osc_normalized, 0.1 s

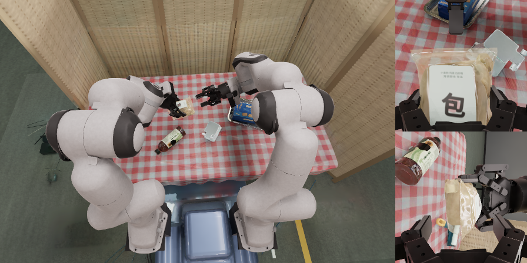R 520 -5 212, -22 92 -33, -7 32 94, 72. L 497 87 180, 13 -64 -76, -98 -21 1, 67. Camera -136 11 1120, 47 0 -88, -1 -100 0

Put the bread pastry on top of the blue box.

[0.000, 0.000, 0.000, 0.000, 0.000, 0.000, -0.69, 0.000, 0.000, 0.000, 0.000, 0.000, 0.000, -0.58]
